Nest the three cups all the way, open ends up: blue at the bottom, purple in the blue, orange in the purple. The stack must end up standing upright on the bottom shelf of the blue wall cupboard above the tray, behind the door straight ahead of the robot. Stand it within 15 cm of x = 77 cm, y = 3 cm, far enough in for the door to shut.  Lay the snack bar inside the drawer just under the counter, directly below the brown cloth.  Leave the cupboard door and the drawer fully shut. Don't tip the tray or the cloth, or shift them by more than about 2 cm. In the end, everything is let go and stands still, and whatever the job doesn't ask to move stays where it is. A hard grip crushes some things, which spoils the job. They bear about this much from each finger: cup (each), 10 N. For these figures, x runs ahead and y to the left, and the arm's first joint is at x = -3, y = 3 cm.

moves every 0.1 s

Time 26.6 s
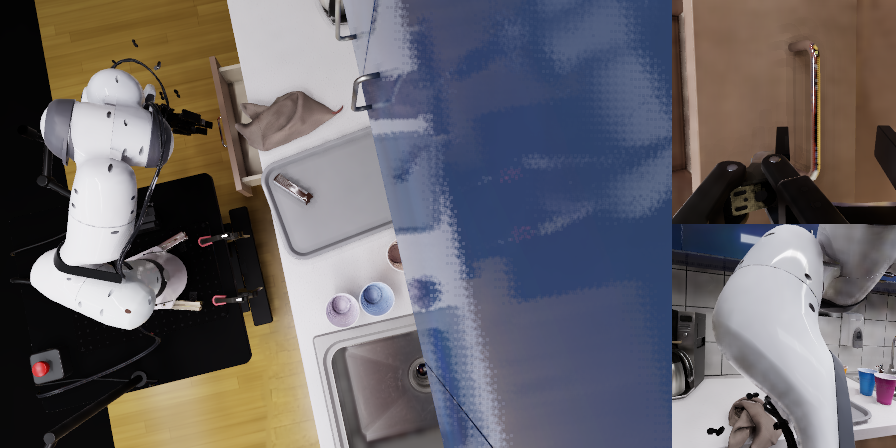C587 R397819347582556494443581488059e394684300

R503420528500485520506
R514416523499484523500
R522419515499485525500
R524423508498486525500
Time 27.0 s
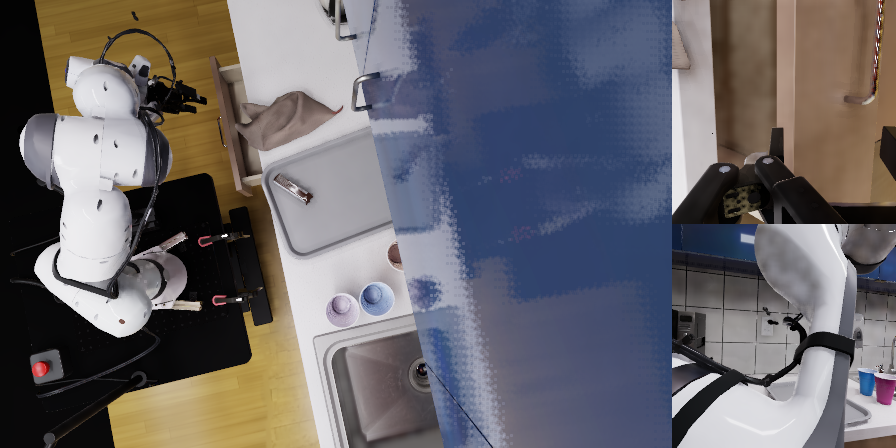C587 R399797358567575502427566482061e402664286

R525431500497488525500
R525438496496489524500
R526446491496492524500
R528452489495494524500
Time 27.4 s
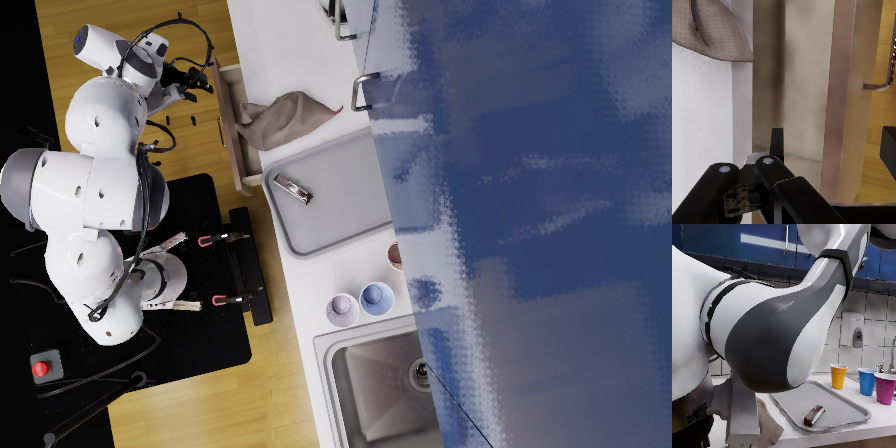C587 R407780359543590500412542476061e407650267

R530459485494496523500
R532464483494498523500
R533470481495498521500
R535474480497497520500
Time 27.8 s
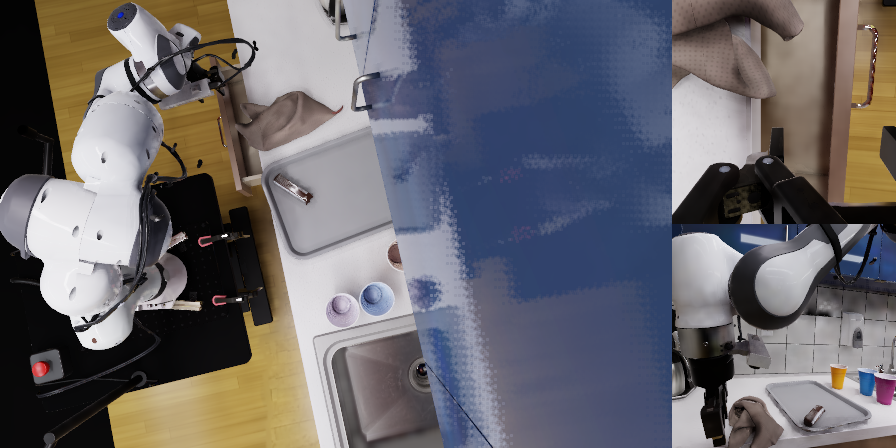C587 R416771353519598492404516476061e411646255

R532479481498497516500
R533482477499495513500
R532485474500493512500
R533486472500492512500
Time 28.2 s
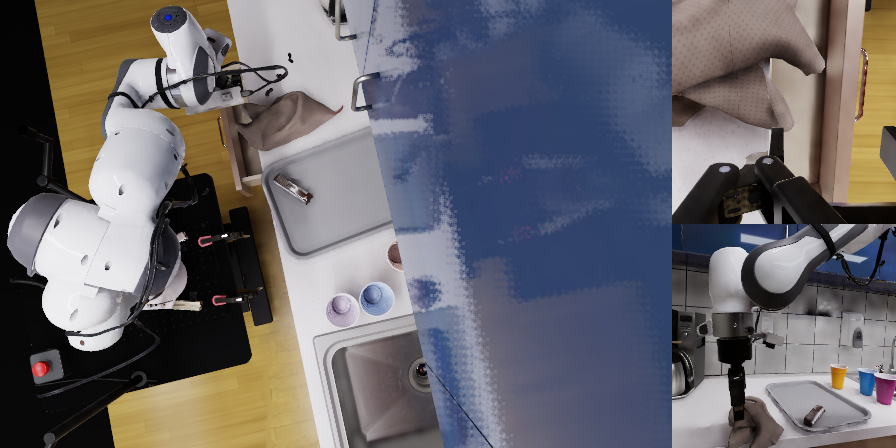C587 R427767346502600491403500475061e415645247

R525489477501493509500
R525493475502492508500
R525495473504491508500
R528496468505490509500
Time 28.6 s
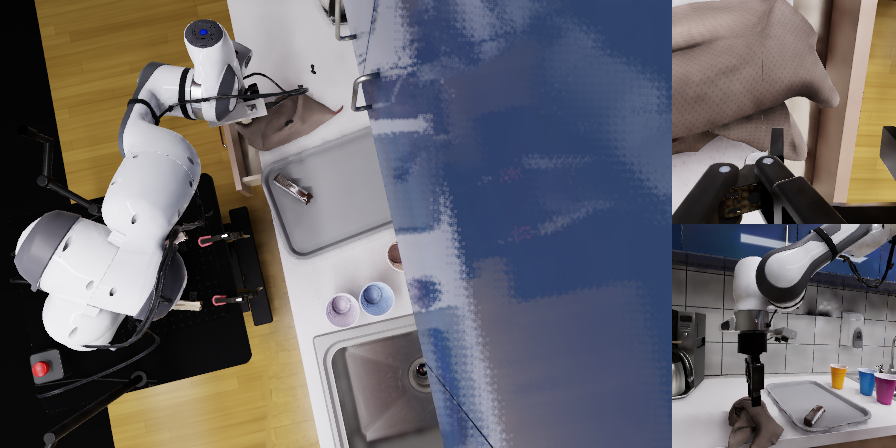C587 R435765339493599492405491470061e418645239

R523497474504492507500
R524499473506491506500
R523500472507489506500
R526500468509488506500
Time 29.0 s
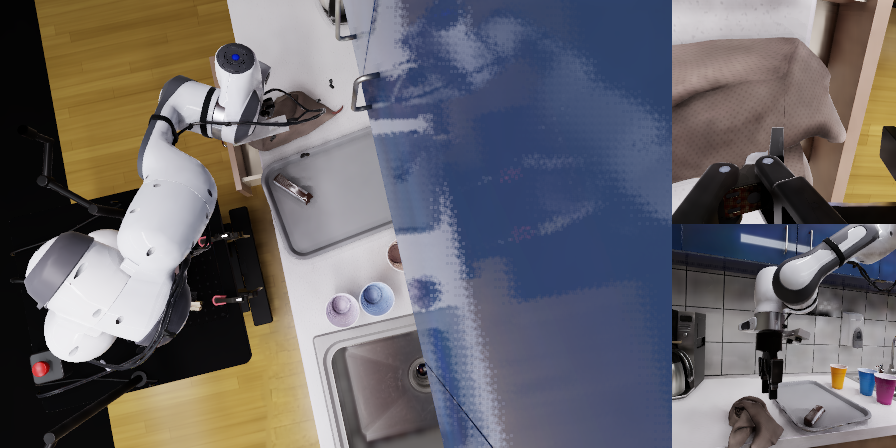C587 R443764330486599496408485463061e420645230

R521500475508490504500
R523501475509490504500
R523502474511489504500
R526503471512488504500
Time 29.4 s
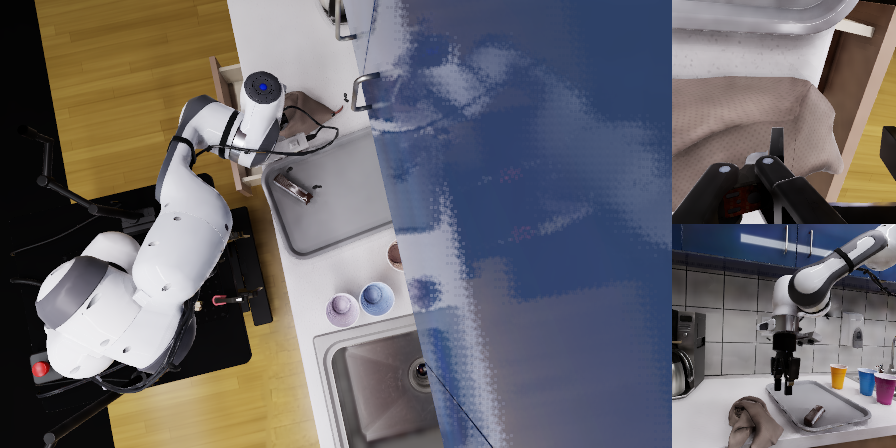C587 R451765320480598500412483455061e423647221

R521502478511490502500
R523503477512490502500
R524504477513488501500
R528505473514487501500
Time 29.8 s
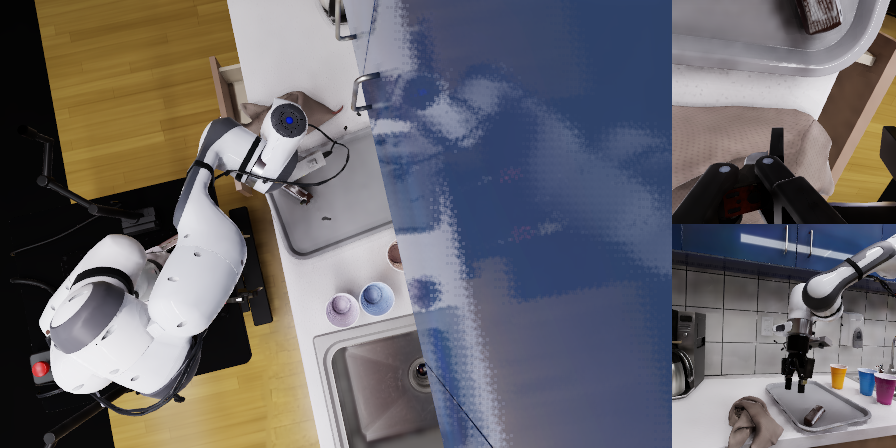C587 R457766312475596507417482446061e425650211

R523504479512490500500
R525506477513489500500
R526507475513488500500
R530509469514486500500
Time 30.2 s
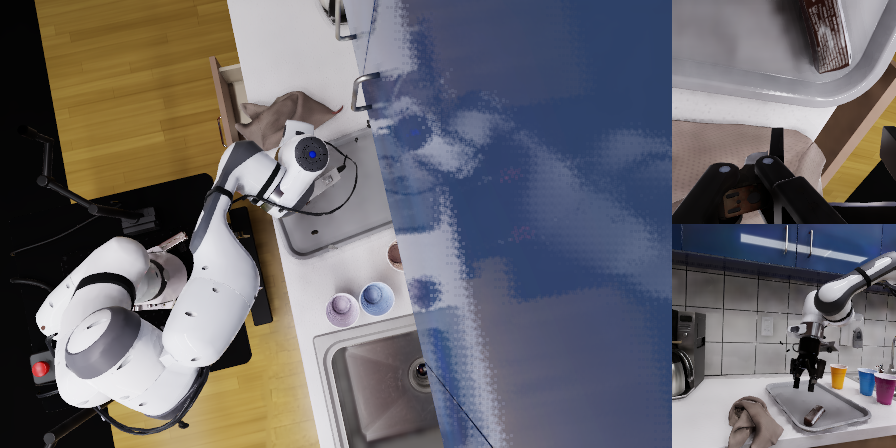C587 R464768304470594515423486438061e426655202

R526508475511489499500
R527510473511489500500
R528511472511488500500
R530512471511487500500
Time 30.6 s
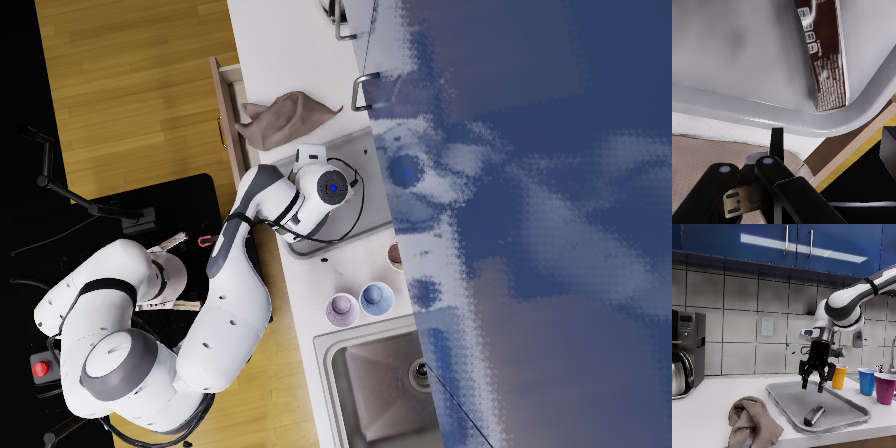C587 R470771295466591523429490431061e427661193

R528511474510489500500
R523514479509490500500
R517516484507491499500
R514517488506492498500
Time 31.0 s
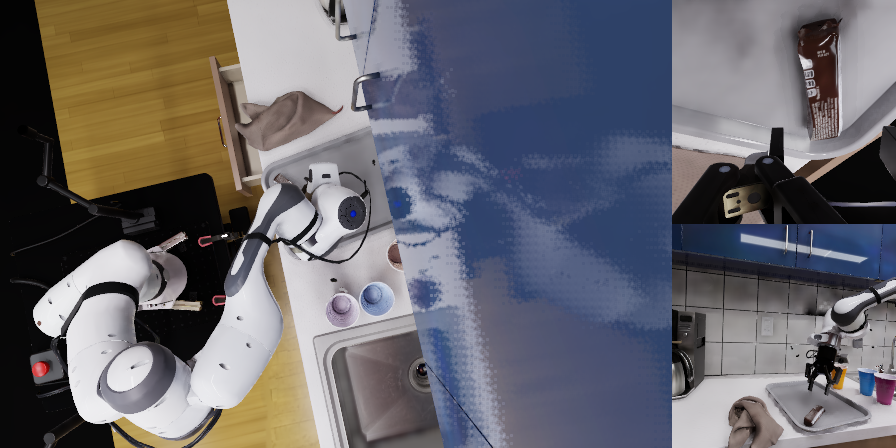C587 R475775289461588528434494426061e429667187

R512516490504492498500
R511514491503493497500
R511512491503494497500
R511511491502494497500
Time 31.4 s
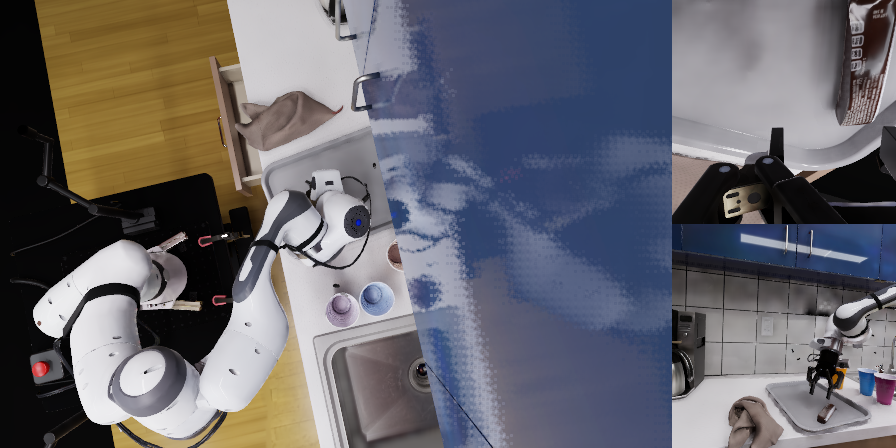C587 R475778288459586530436496423061e431671185

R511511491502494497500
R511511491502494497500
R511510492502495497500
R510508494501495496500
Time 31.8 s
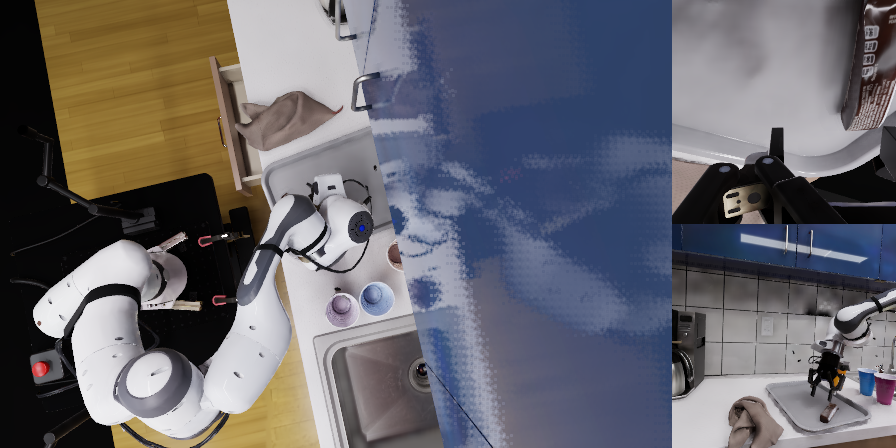C587 R476780286458585532437498422061e432674184

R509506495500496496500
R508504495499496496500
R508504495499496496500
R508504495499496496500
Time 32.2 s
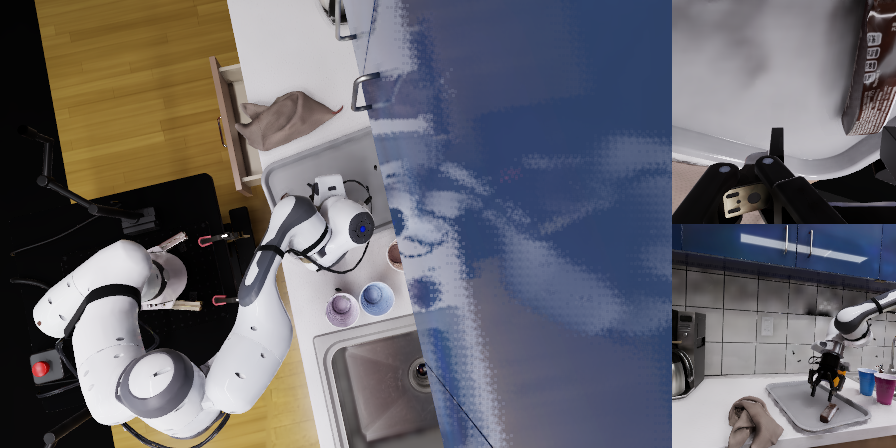C587 R477781286458585531438499421061e432674184

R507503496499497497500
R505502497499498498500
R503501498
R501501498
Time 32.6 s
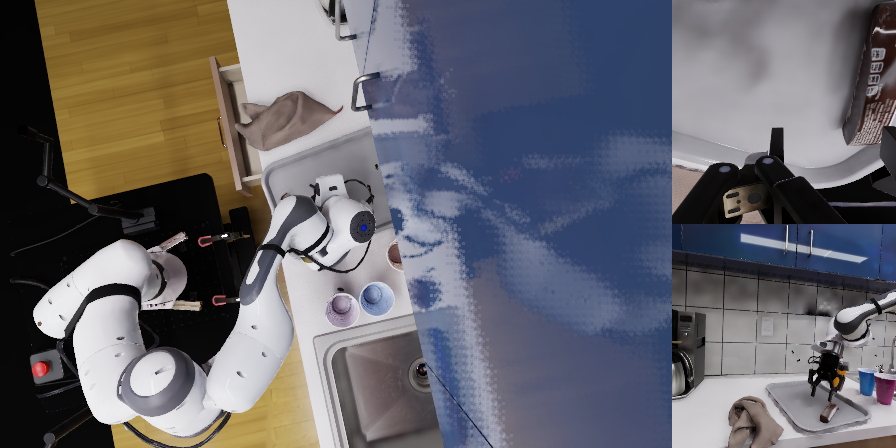C587 R478781286459586530440500420061e432674184

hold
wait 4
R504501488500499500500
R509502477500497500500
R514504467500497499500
